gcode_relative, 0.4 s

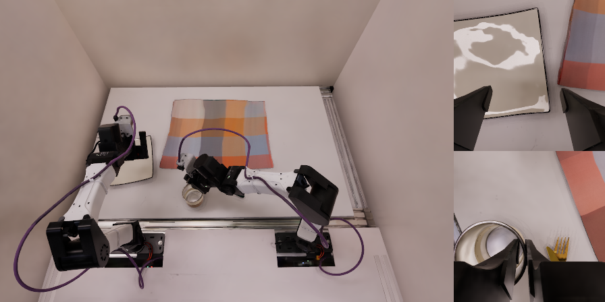R 199 99 91, 28 70 -65, 92 -38 -1, 6. L 317 332 146, 73 4 -69, 5 -100 0, 82. Camera -170 -28 966, 51 0 -86, -1 -100 -1

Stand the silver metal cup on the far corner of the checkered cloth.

T1 G91 G1 X0.8 Y1.0 Z2.4 A0.0 B0.0 C-0.2 S0.0
